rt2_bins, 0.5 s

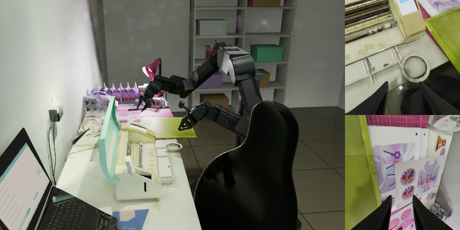R 519 -159 136, 55 0 -84, 84 1 55, 31. L 303 198 152, 64 -30 -71, -42 -91 0, 45. Camera 502 1789 805, -9 -94 -34, -100 9 0

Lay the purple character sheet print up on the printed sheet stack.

1 128 128 128 128 128 128 173 128 128 128 128 128 128 139
